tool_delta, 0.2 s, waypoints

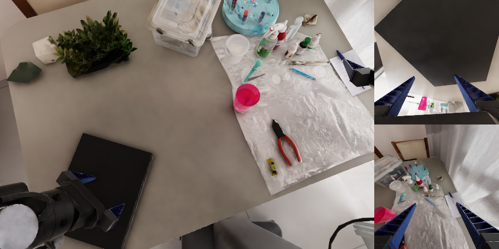R 417 508 291, -13 58 80, 99 1 15, 103. L -200 650 -6, 29 94 18, -77 11 63, 103. Camera 708, 0 97 26, 100 0 0

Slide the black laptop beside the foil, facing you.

L574506463489508478500
